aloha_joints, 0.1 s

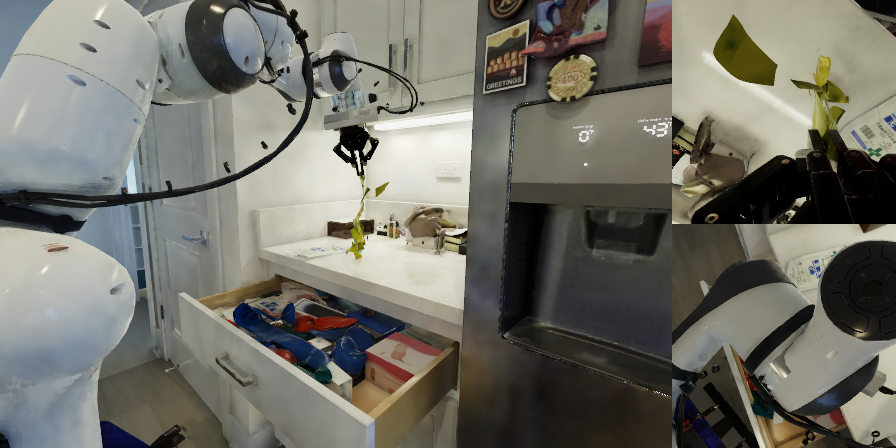R joints 2 26 -3 -65 -2 111 -19, 771 -21 297, 34 -5 -94, -27 95 -15, 9. Camera -112 -374 293, 89 43 -16, 44 -90 0
[0.028, 0.448, -0.053, -1.138, -0.036, 1.941, -0.329, 0.10]

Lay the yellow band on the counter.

[-0.024, 0.450, -0.050, -1.204, -0.011, 2.021, -0.408, 0.00]
